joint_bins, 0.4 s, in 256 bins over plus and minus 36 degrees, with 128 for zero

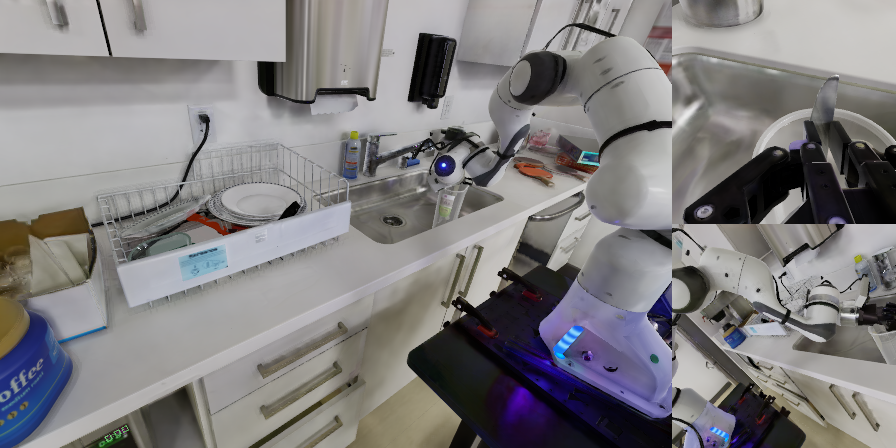R joints -29 53 -3 -90 -118 141 -36, 630 -500 781, 30 -86 -41, -94 -33 0, 15. Camera -39 691 1252, 67 -55 -50, -60 -79 7

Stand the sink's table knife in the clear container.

128 129 128 129 128 128 128 85
